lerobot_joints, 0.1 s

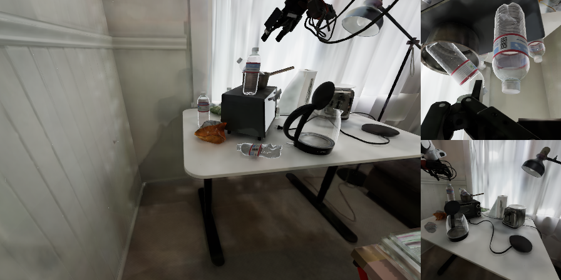R joints -21 -3 48 -117 0 155 0, 618 318 420, 57 28 -78, -46 89 -2, 88. Camera -88 684 381, 87 -16 -46, -18 -98 0
{"j1.pos": -21.1, "j2.pos": -3.1, "j3.pos": 48.2, "j4.pos": -116.7, "j5.pos": 0.4, "j6.pos": 154.6, "j7.pos": -0.4, "grip.pos": 100}

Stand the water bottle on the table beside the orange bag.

{"j1.pos": -22.0, "j2.pos": -0.9, "j3.pos": 49.5, "j4.pos": -115.3, "j5.pos": -1.5, "j6.pos": 155.6, "j7.pos": 1.6, "grip.pos": 100}
